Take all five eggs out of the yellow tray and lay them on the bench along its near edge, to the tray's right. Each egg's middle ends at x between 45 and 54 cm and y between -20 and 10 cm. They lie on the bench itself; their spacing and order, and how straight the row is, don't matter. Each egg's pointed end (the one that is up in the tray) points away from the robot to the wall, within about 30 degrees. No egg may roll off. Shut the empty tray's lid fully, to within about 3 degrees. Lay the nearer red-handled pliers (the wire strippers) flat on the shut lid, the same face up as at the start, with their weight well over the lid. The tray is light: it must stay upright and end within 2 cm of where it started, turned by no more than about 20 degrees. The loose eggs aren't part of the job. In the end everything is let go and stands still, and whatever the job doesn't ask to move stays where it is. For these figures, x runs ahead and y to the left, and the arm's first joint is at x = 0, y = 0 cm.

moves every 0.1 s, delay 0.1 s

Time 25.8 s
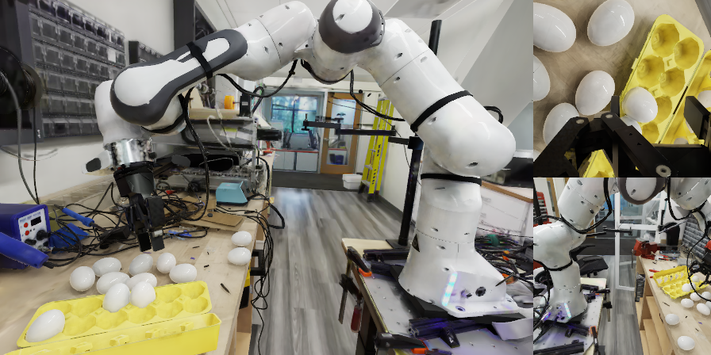C512 R442573369525593472575463445062e535466399

R433503450468470527500
R439505457469471526500
R443507462470473525500
R450510470472476523500
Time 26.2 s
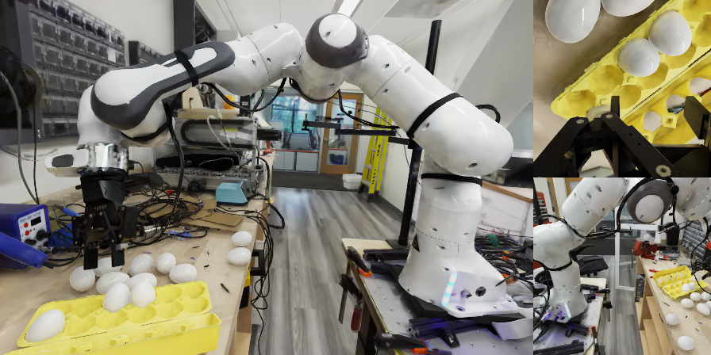C512 R428575354515588455595474481062e529476402

R455511475474478522500
R462511483476482519500
R468509489478485517500
R475504495482489513500
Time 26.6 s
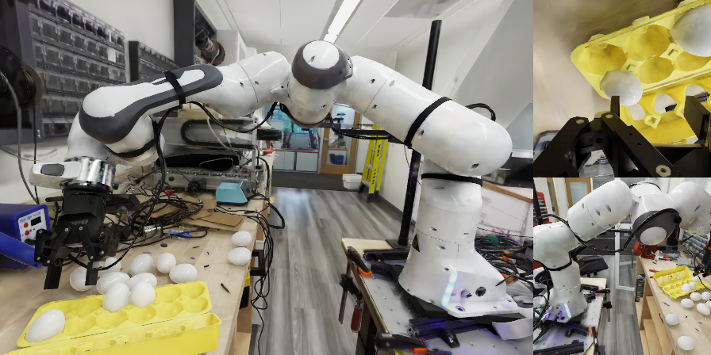C512 R420580347512581443599490506062e525488403

R481500499485492510500
R485495502489496507500
R488492503491498505500
R490491504493499503500
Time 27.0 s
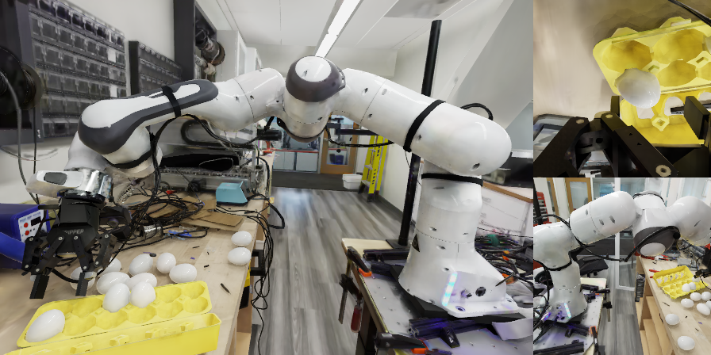C512 R418582346510578438599497513062e524494404

R491491504494500502500
R492493504494500502500
R494495504495500501500
R497498503496500501500
